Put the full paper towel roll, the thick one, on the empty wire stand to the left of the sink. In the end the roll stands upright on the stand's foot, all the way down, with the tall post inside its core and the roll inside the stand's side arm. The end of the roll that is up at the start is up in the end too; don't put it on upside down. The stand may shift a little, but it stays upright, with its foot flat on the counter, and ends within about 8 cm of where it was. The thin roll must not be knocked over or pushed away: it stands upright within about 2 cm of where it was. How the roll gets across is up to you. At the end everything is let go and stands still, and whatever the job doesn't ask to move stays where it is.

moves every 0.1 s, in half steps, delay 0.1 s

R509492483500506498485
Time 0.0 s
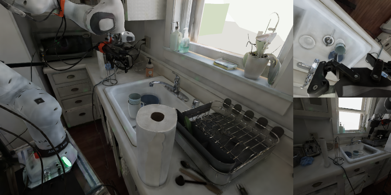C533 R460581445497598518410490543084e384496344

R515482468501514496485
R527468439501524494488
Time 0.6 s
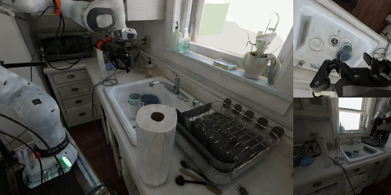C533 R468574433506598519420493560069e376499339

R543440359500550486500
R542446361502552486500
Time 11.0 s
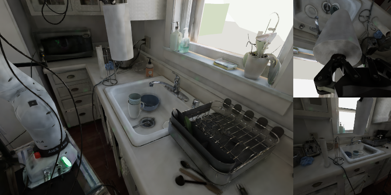C533 R448504486529587541419500558046e383495359

R442450647508460499490
R458450619506466499490
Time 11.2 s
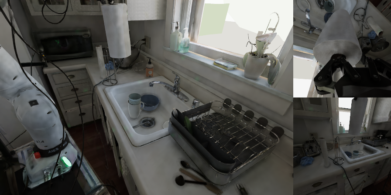C533 R443504496525587544414499551046e387495364

R470448597507472497490
R483450564507480497490
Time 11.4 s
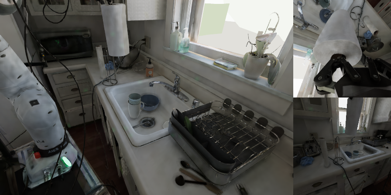C533 R441504503522586545411498546046e390495368

R488450541507484497490
R493452523507488497490
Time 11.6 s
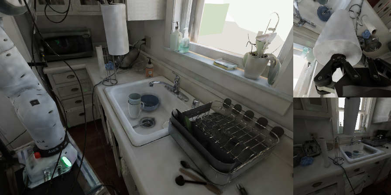C533 R440504506521586546411498545046e392495371

R492452515505488497490
R492454513505490497490
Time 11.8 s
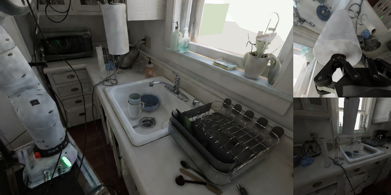C533 R440503507521586546410498544046e393495371

R492456513505490497490
R493462509505492497490
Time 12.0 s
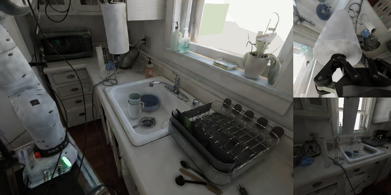C533 R440502508521586548410498543046e393495372

R495468505502494498490
R496478499
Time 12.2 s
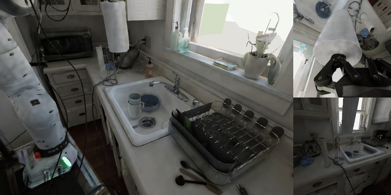C533 R439499509520585549409498541046e394495372

R498486498
R499494496
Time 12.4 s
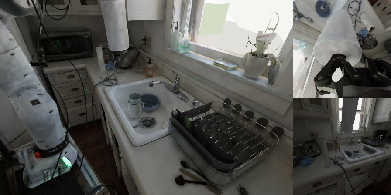C533 R439498509520585549408498540046e394495373

hold
hold
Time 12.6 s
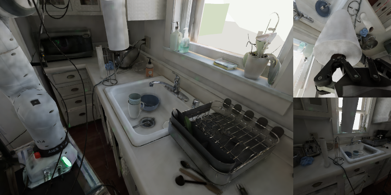C533 R439497509520585549408498540046e395495373

hold
hold
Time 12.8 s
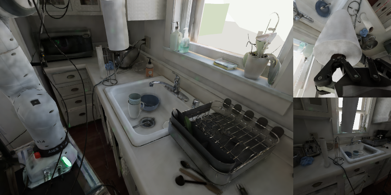C533 R439497509520585549408498540046e395495373

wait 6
R481504505500496498490
R463504515500492498490
R438506525501486496490
R422508533501482494490
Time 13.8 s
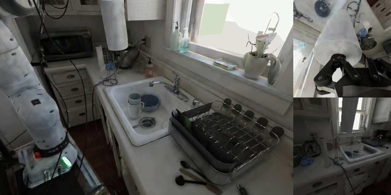C533 R435498510519585549407499537046e394495373

R435508531501484494490
R432508535503484494490
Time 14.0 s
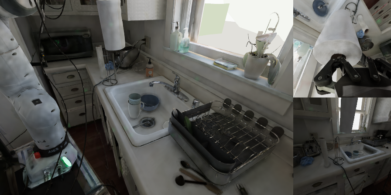C533 R429498512517585550406500533046e394495373

R432508539503482492490
R444506536505484493490
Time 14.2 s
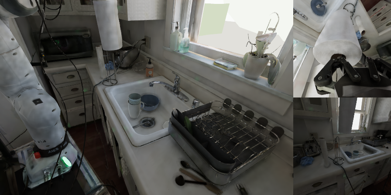C533 R424499513516585550404501529046e393495374

R437508541505484493490
R431512545505482493490
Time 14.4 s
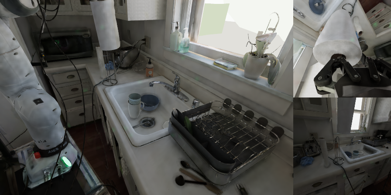C533 R419499515515585550403502526046e393495374

R444510540505484495490
R448512539507486495490
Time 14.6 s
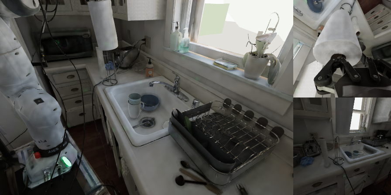C533 R413500517514585551402503521046e393495375

R454514538507486495490
R465518531507488495490
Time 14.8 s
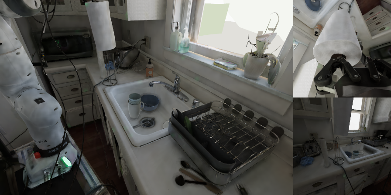C533 R410501519513585552402504518046e393495375

R472522526505492497490
R485522520505494497490
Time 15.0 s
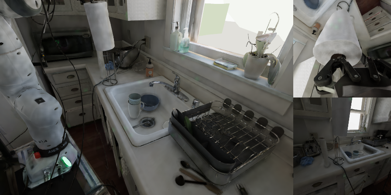C533 R407503520512585552401504516046e392495375

R493520517507496497490
R498518516507498497490
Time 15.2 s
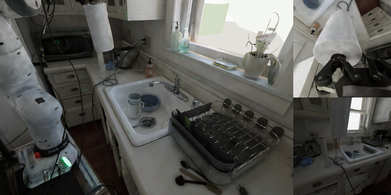C533 R406505521512585552401505515046e392495375

R498518512506498499490
R499518508
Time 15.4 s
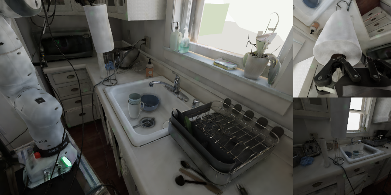C533 R407506522512584552401505515046e392495375

R497520504
R497520504504500499490
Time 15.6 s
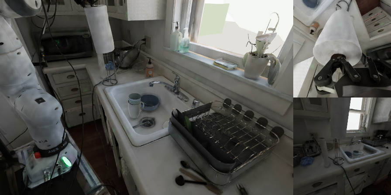C533 R407508522512584552401505515046e392495375

R496522501502500500490
R496520501500500502490
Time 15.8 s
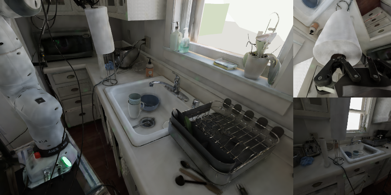C533 R407510522512585552401505515046e392495375

R495520505497500504490
R495520507
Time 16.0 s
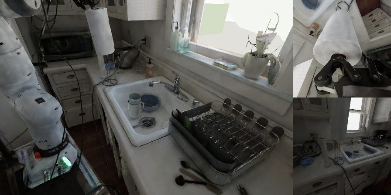C533 R407511522512585551401505515046e392495375

R497522510495500505490
R496526512495500505490
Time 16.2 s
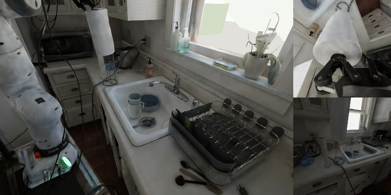C533 R407512523512586550401505514046e393496376

R496528512495500505490
R496528512495500505490
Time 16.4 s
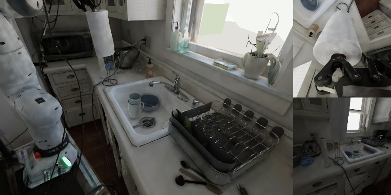C533 R407515523511587549401504514046e393496377

R497526510
R495522507
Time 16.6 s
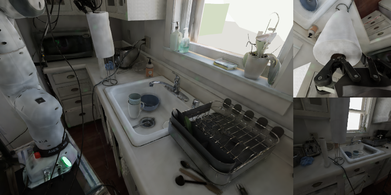C533 R407517524510587548401503514046e394496378

R495520505
R495518505
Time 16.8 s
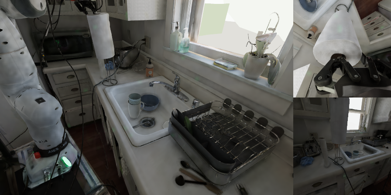C533 R407518524509588547401503514046e394496378

R495520505
R497520508
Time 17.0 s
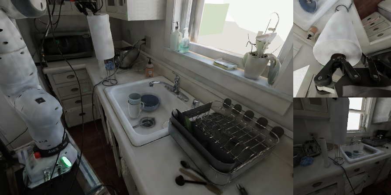C533 R407519524509588546401503514046e394496378

R497516510
R497508510
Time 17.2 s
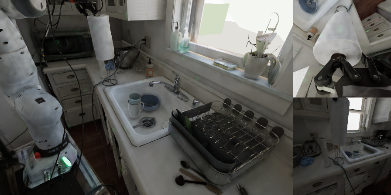C533 R407521524509588546401503514046e394496378

R497504510
R497500510
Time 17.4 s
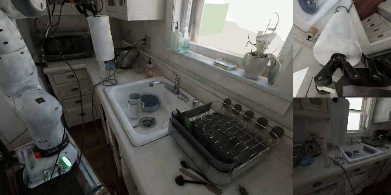C533 R407521524509589546401503514046e394496378

R497500510
R497500510
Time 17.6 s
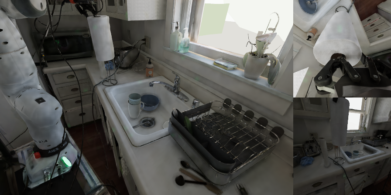C533 R407521524509588546401503514046e394496378

R497500508
R497500504
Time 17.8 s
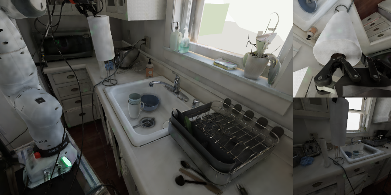C533 R407521525509588547401503514046e394496378

hold
hold
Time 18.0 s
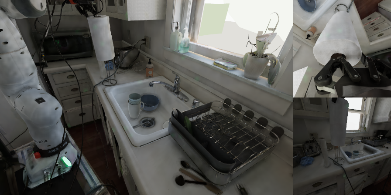C533 R407521525509588547401503514046e394496378

hold
hold
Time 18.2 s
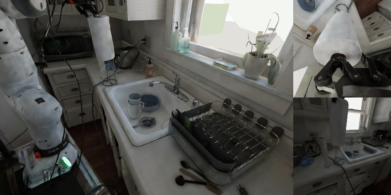C533 R407521525509587548401503514046e394496378

hold
hold
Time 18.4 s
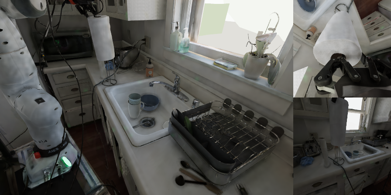C533 R407521526509587548401503514046e394496378

R500518502495500503490
R503536508492500503490
R506564515489500505490
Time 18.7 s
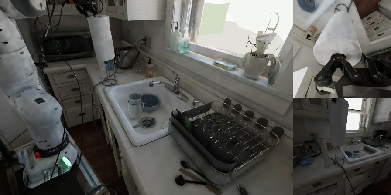C533 R407522525509588547401503515046e394496378

R509586522487500506490
R509576522489500505490
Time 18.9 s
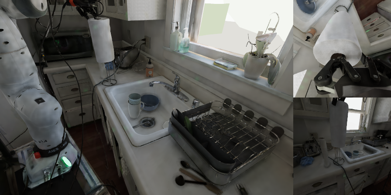C533 R408528526508589544401502515046e395496380

R507580521492500503490
R505582519494500501490
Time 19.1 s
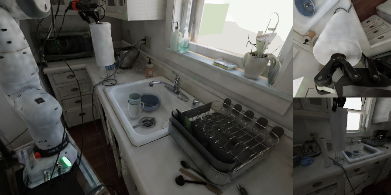C533 R408534527507590542401500515046e396497381

R504588515
R504594513496498499490
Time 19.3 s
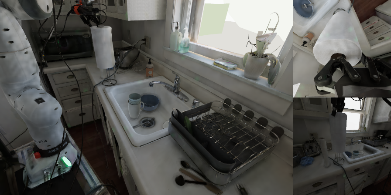C533 R409540528506591541401500515046e397497382

R505598509
R505598507496500499490
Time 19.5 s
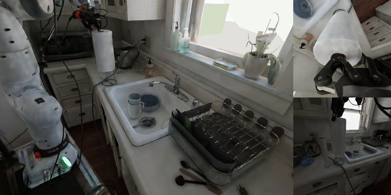C533 R409547529505591541401499515046e397497382

R503594505
R503584505
